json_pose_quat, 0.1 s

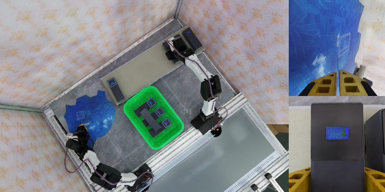R 473 -422 89, 44 -10 -89, -17 -98 2, 55. L 494 357 41, 72 -39 -58, 53 -23 81, 1. Camera 241 35 1424, 10 -9 -99, -66 -75 0
{"right": {"position": [0.473, -0.422, 0.089], "rotation": [0.031, 0.970, -0.083, 0.228], "gripper": 0.055}, "left": {"position": [0.494, 0.357, 0.041], "rotation": [0.399, 0.752, 0.475, 0.225], "gripper": 0.001}}

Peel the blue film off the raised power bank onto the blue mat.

{"right": {"position": [0.474, -0.421, 0.081], "rotation": [0.022, 0.972, -0.077, 0.223], "gripper": 0.013}, "left": {"position": [0.497, 0.360, 0.048], "rotation": [0.402, 0.753, 0.463, 0.240], "gripper": 0.000}}
